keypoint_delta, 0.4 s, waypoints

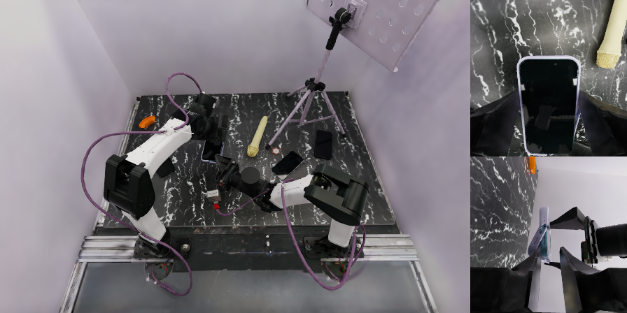R -82 706 404, -84 13 53, -13 -99 3, 24. L -98 706 509, 19 82 54, 98 -13 -16, 75. Camera 851, -2 86 51, 100 2 0

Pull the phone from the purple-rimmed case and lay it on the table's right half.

R494501504499494501501503500 L500501499461505505541495492
